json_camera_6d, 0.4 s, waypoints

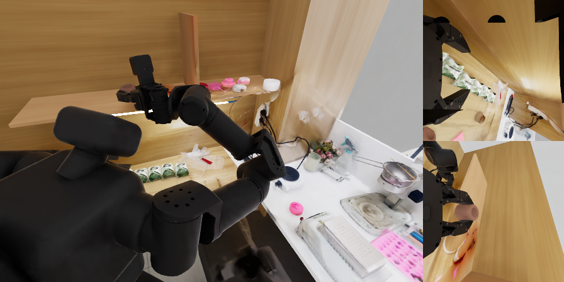R -293 -173 717, -66 -28 69, 74 -39 55, 45. L -429 108 1023, 53 13 84, 77 35 -54, 108. Camera 799, 0 -82 -58
{"right": {"position": [-0.293, -0.173, 0.717], "rotation": [-0.113, -0.877, -0.466, 0.739, -0.388, 0.551], "gripper": 0.045}, "left": {"position": [-0.429, 0.108, 1.023], "rotation": [0.363, -0.928, -0.086, 0.766, 0.349, -0.540], "gripper": 0.108}}

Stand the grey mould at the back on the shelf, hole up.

{"right": {"position": [-0.330, -0.187, 0.747], "rotation": [-0.105, -0.877, -0.469, 0.737, -0.385, 0.555], "gripper": 0.000}, "left": {"position": [-0.429, 0.108, 1.023], "rotation": [0.363, -0.928, -0.086, 0.766, 0.349, -0.540], "gripper": 0.108}}
